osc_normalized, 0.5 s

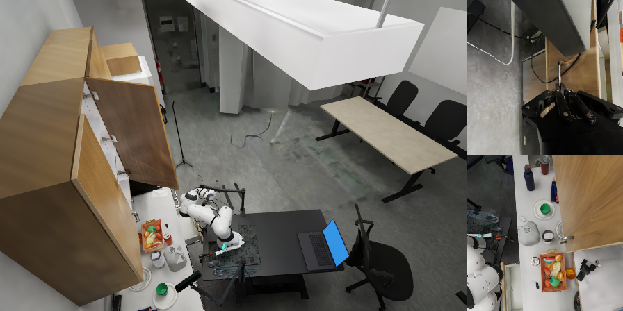R 255 -331 -110, 51 55 -66, 69 20 70, 9. Camera -3 1060 2001, -6 -74 -67, -100 8 0

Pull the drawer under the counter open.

[-0.003, 0.001, 0.004, 0.003, -0.004, -0.005, 1.00]
